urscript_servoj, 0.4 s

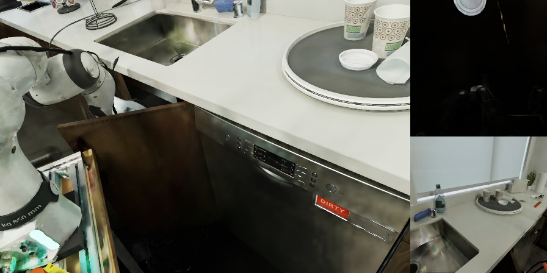R joints 67 97 -14 -59 -57 164 106, 373 551 333, 50 7 -86, -28 96 -8, 36. Camera 274 -494 1207, 20 72 -67, 90 -41 -17
servoj([1.1738, 1.6900, -0.2441, -1.0314, -0.9896, 2.8571, 1.8519])
rq_move(151)

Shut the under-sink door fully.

servoj([1.1110, 1.2961, -0.0472, -1.5414, -0.9142, 2.7359, 1.6869])
rq_move(192)
